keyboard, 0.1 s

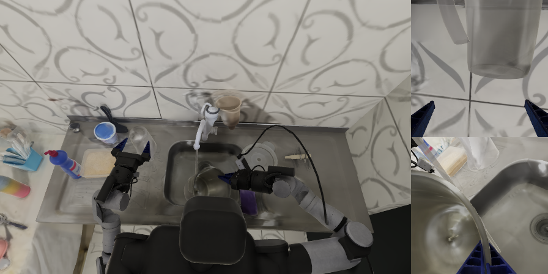R 85 974 332, -85 42 31, 50 48 72, 4. L -288 915 472, 19 21 96, -98 7 18, 103. Camera 1128, 2 88 48, 100 -2 0

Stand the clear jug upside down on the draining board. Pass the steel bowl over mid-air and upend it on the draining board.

R> a4 f1 x4 L> d2 r2 s6 k2 e1 l1
